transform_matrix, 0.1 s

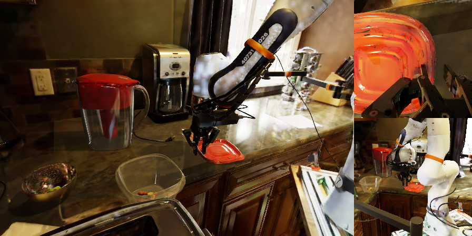R 470 -43 17, 0 0 -100, 79 62 0, 30. Camera 345 594 409, 30 -88 -38, -94 -34 4
matrix: -0.617 0.787 0.003 0.470 0.787 0.617 -0.003 -0.043 -0.004 0.000 -1.000 0.017; gripper: 0.030

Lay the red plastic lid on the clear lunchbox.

matrix: -0.618 0.786 0.004 0.470 0.786 0.618 -0.002 -0.043 -0.004 0.001 -1.000 0.017
